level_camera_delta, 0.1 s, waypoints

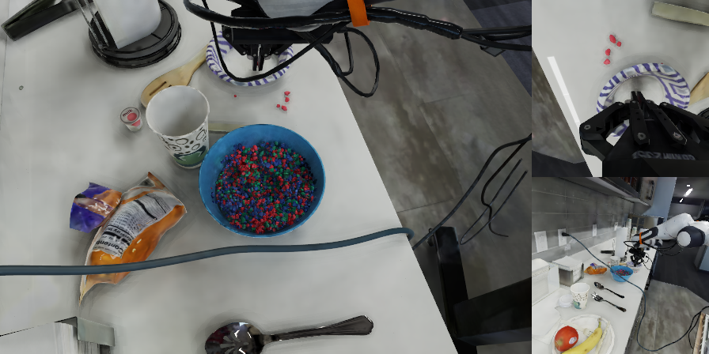R -10 514 494, -10 99 4, -99 -9 -11, 7. Camera 539, 1 89 46, 100 -1 0

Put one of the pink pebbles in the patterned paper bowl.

R495496502501499500506
